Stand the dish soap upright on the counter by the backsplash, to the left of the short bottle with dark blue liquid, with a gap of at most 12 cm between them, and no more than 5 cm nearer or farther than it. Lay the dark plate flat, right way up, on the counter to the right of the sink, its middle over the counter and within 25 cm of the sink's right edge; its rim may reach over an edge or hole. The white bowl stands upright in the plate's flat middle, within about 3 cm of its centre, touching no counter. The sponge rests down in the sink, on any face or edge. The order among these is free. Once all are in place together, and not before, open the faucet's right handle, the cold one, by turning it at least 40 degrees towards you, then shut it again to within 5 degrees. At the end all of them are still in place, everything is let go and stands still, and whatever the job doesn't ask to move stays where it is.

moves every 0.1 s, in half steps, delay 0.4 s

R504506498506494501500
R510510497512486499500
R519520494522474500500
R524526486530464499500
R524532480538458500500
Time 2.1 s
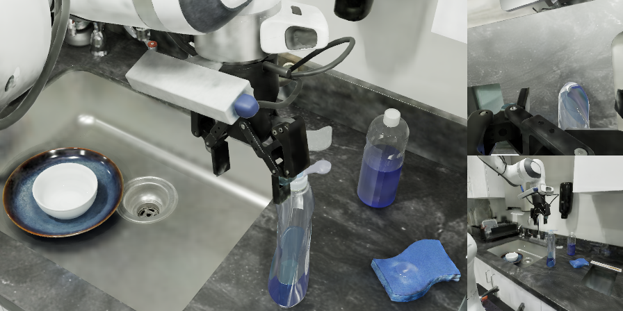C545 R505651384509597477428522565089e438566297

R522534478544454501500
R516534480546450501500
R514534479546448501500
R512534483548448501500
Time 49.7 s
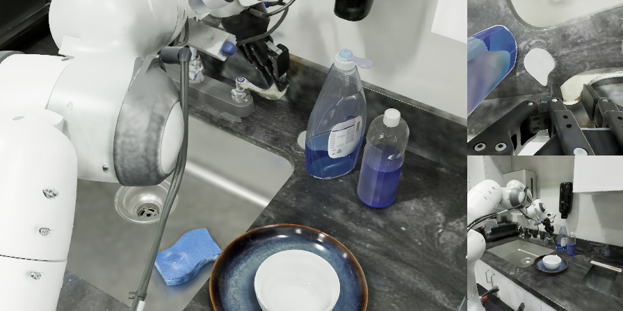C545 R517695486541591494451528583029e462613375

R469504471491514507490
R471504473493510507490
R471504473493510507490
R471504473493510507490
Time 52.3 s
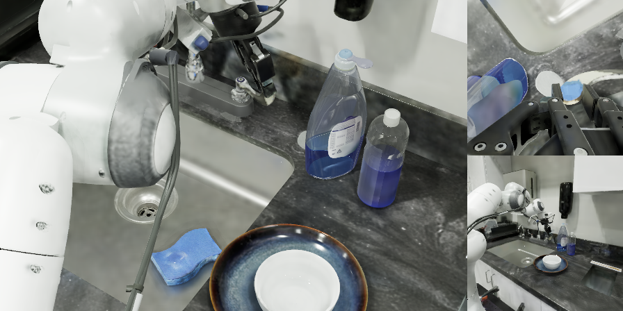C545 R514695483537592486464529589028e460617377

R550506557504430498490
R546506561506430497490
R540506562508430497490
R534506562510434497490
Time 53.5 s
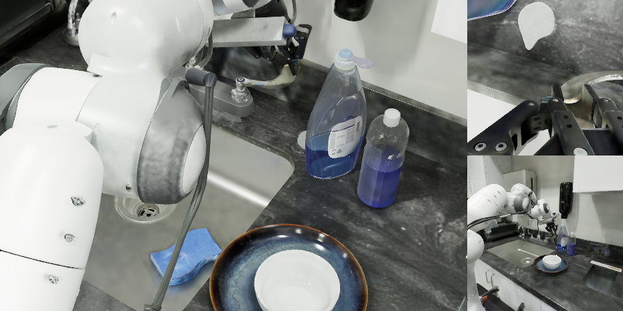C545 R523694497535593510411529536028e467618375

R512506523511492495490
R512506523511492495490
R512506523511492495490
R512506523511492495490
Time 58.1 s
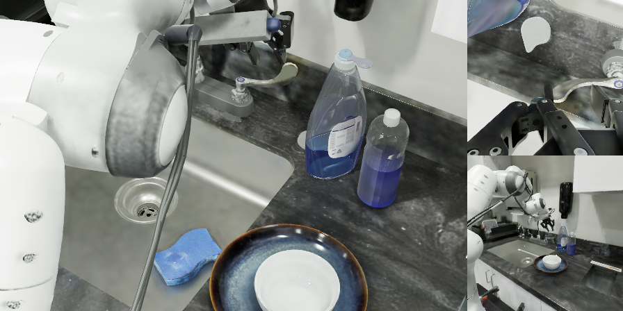C545 R514683488536592517410529532045e464596363

hold
hold
hold
hold
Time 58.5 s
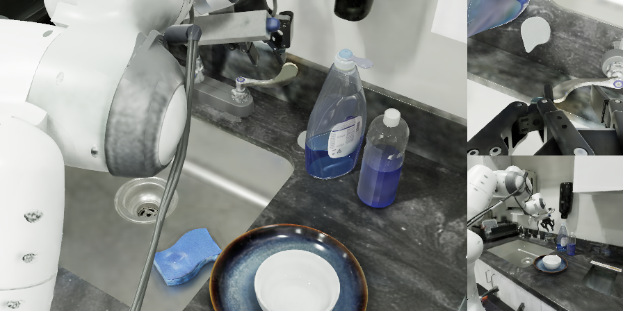C545 R514683488536592517410529532045e464596363

hold
hold
hold
hold
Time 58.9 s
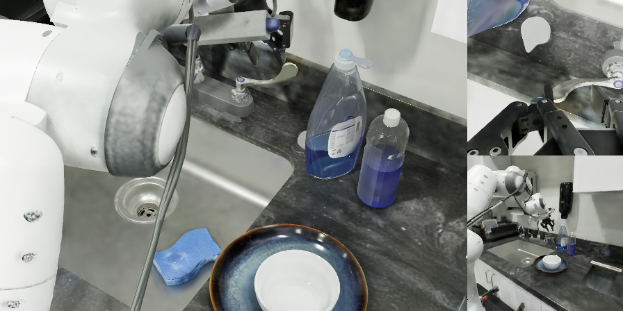C545 R514683488536592517410530532045e464596363

done
